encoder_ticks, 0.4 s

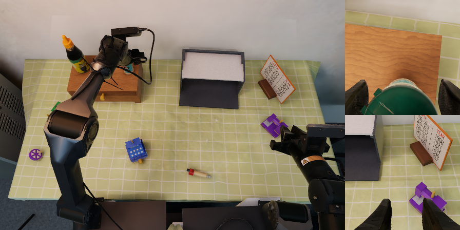R joints -9 31 -28 5 34 -5, 217 -301 243, 82 -2 -57, -4 -100 -1, 26. L joints -16 119 -104 11 52 -27, 516 207 162, 46 7 -88, 14 -99 -1, 57. Camera -13 19 861, 40 2 -91, 2 -100 -1
1951,2405,1727,2102,2437,1987,26,1869,3406,866,2169,2636,1746,57

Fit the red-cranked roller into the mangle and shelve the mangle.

1951,2405,1727,2102,2438,1987,25,1861,3334,893,2181,2703,1694,57
